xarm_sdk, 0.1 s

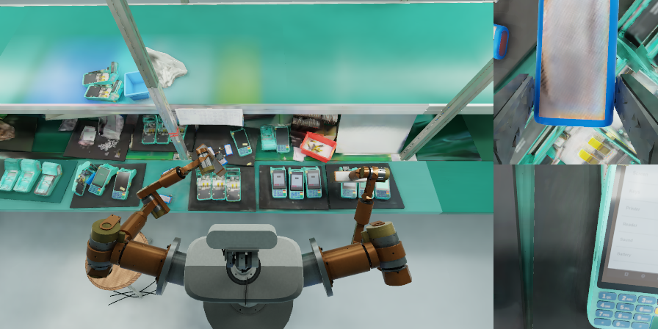R 428 -465 96, 32 -2 -95, 0 -100 2, 84. L 494 155 117, 29 -8 -95, -74 -65 -17, 36. Camera -137 -21 1327, 46 2 -89, 1 -100 -1
right.set_servo_cartesian([427.8, -464.6, 96.2, 178.9, -18.7, 0.6])
right.set_gripper_position(849)
left.set_servo_cartesian([494.1, 155.5, 116.5, -169.8, -14.6, -51.7])
left.set_gripper_position(363)

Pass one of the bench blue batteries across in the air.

right.set_servo_cartesian([429.6, -464.7, 98.0, 178.9, -18.7, 0.6])
left.set_servo_cartesian([482.6, 128.4, 118.6, -168.7, -12.9, -68.3])
left.set_gripper_position(247)
